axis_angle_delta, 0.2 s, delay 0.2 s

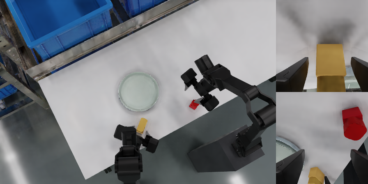R 287 -184 105, 8 36 -93, -97 -19 -16, 59. L 267 74 22, 42 -49 -76, 76 65 1, 54. Camera 105 174 1475, 21 -12 -97, -47 -88 0

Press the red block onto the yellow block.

right position: -3.8 -3.7 0.4; rotation: 0.14 0.46 -0.88 21.9; gripper: 6.4
left position: 0.2 -0.1 -0.2; rotation: -0.55 -0.72 -0.42 0.2; gripper: 0.0
